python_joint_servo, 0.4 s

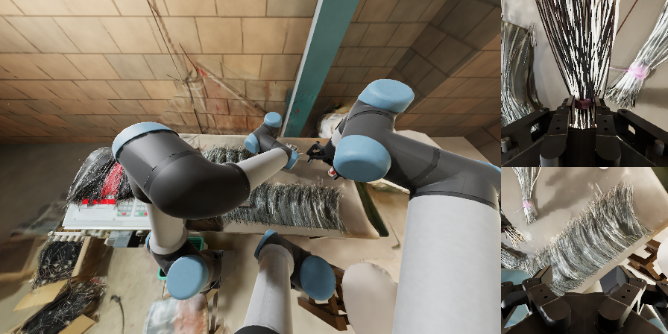R joints -210 -117 112 -86 -91 13, 329 -251 349, 1 -2 -100, -68 -73 1, 85. L joints -221 -63 97 -124 -90 -35, 558 -89 92, 0 0 -100, -9 -100 0, 22. Camera 79 7 795, 50 0 -86, 0 -100 0
right.servo_j([-3.670, -2.044, 1.949, -1.504, -1.583, 0.220])
right.gripper.move(0.085)
left.servo_j([-3.849, -1.101, 1.695, -2.171, -1.570, -0.619])
left.gripper.move(0.022)

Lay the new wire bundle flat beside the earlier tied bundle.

left.servo_j([-3.845, -1.094, 1.695, -2.176, -1.571, -0.616])
left.gripper.move(0.000)
